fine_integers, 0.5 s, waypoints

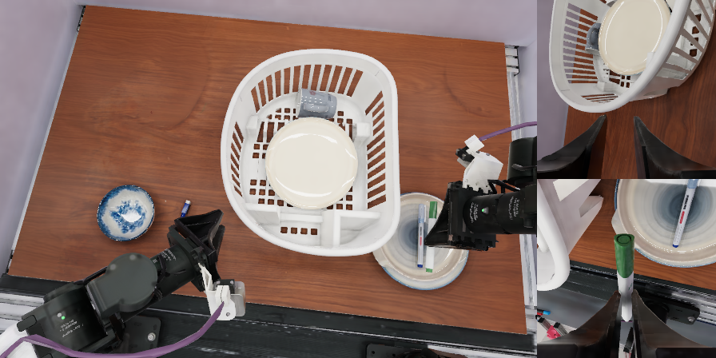R 236 -276 169, 8 30 -95, -2 -95 -30, 12. L 215 92 203, 59 -69 -41, -67 -15 -73, 28. Camera 144 3 778, 26 3 -96, 11 -99 0
23582,-27603,16936,-28370,381,-1065,1170,21462,9212,20254,-16436,20302,-16853,2765

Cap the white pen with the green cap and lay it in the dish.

25963,-29700,8403,-30165,341,-1485,0,23301,13247,17728,-20840,17920,-14799,2810
